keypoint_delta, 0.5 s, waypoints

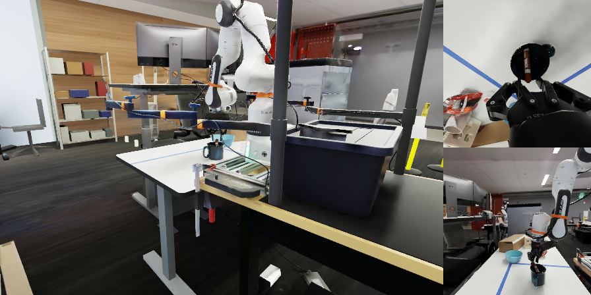R -27 317 1432, 1 99 14, -100 0 5, 46. Camera 430, 0 25 97, 100 0 0

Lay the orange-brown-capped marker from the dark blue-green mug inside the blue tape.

R499507504495501500504500498
